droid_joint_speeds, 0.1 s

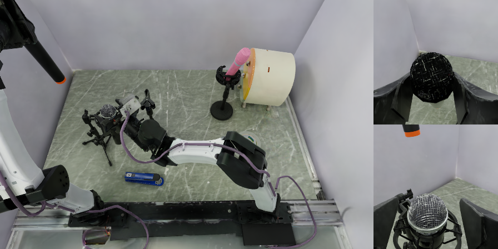R joints 67 120 82 55 17 -1, 288 244 281, 63 73 27, 77 -64 -6, 84. L joints 16 88 137 -59 5 1, 349 393 535, 97 19 -16, 20 -98 0, 50. Camera -124 6 855, 52 -3 -85, -2 -100 2

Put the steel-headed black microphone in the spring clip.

[0.01, 0.00, -0.02, 0.02, 0.02, 0.02, 0.02, 0.00, 0.00, 0.00, 0.00, 0.00, 0.00, 0.92]
